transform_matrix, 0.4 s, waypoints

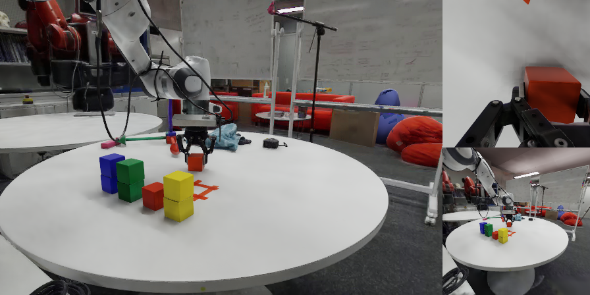R 693 9 26, -3 0 -100, -51 86 2, 50. Camera 14 -579 322, 79 56 -26, 58 -81 0
matrix: -0.859 -0.511 -0.030 0.693 -0.511 0.859 0.003 0.009 0.025 0.018 -1.000 0.026; gripper: 0.050

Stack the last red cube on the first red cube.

matrix: -0.862 -0.507 -0.005 0.697 -0.507 0.862 0.005 0.009 0.002 0.007 -1.000 0.027; gripper: 0.010
